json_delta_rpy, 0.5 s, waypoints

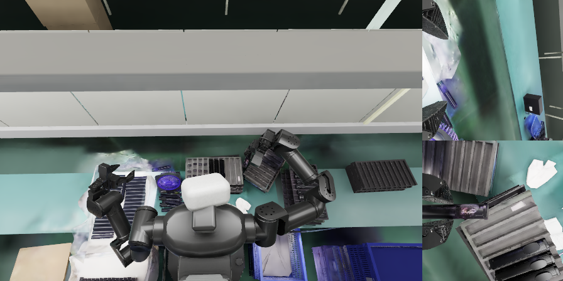R 418 -258 271, 8 19 -98, 43 88 20, 24. L 376 442 245, 75 -31 -58, -37 -93 1, 92. Camera -91 -12 1440, 47 -2 -88, -2 -100 1

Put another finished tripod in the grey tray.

{"right": {"position": {"x": -54.8, "y": 109.5, "z": -8.5}, "rotation": {"roll": -0.2, "pitch": 0.0, "yaw": 25.4}, "grip": 0.14}}
